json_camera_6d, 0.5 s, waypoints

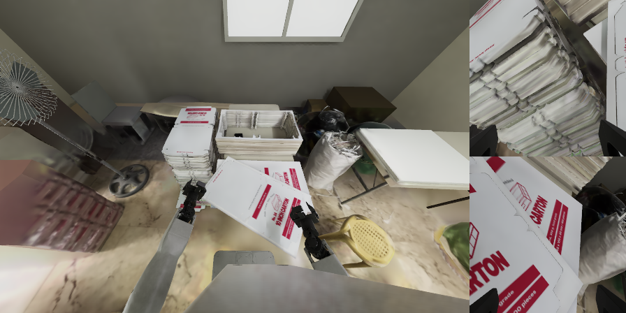R 356 271 713, 13 -47 87, 80 -47 -37, 74. L -228 160 797, 1 -54 84, 81 49 31, 73. Base. Camera 895, -1 -60 -80
{"right": {"position": [0.356, 0.271, 0.713], "rotation": [-0.587, -0.746, -0.315, 0.800, -0.474, -0.369], "gripper": 0.074}, "left": {"position": [-0.228, 0.160, 0.797], "rotation": [0.585, -0.682, -0.440, 0.811, 0.495, 0.311], "gripper": 0.073}, "base": [0.000, 0.000, 0.000]}

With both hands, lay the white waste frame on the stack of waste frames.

{"right": {"position": [0.350, 0.309, 0.678], "rotation": [-0.707, -0.628, -0.325, 0.696, -0.539, -0.473], "gripper": 0.069}, "left": {"position": [-0.226, 0.172, 0.782], "rotation": [0.697, -0.530, -0.482, 0.714, 0.577, 0.398], "gripper": 0.068}, "base": [0.000, 0.000, 0.001]}
